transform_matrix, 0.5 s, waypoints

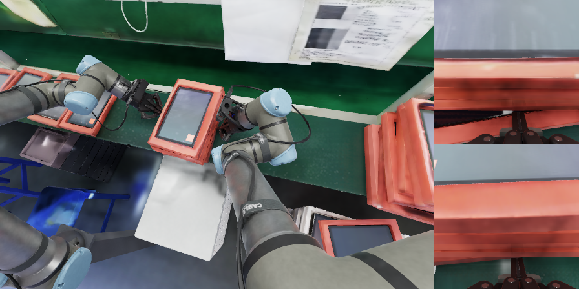R 581 -58 78, 4 61 -79, 100 -7 0, 0. L 600 192 78, -4 -61 -79, -100 7 0, 0. Camera 274 -212 739, 34 21 -92, 25 -96 -12
right matrix: 0.050 0.998 0.043 0.581 0.787 -0.066 0.614 -0.058 0.615 0.003 -0.788 0.078; gripper: 0.000
left matrix: -0.055 -0.998 -0.039 0.600 -0.787 0.067 -0.614 0.192 0.615 -0.004 -0.789 0.078; gripper: 0.000

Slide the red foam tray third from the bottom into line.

right matrix: 0.055 0.998 0.043 0.593 0.790 -0.070 0.609 -0.057 0.611 0.001 -0.792 0.070
left matrix: -0.056 -0.998 -0.039 0.614 -0.786 0.068 -0.614 0.190 0.615 -0.004 -0.788 0.072
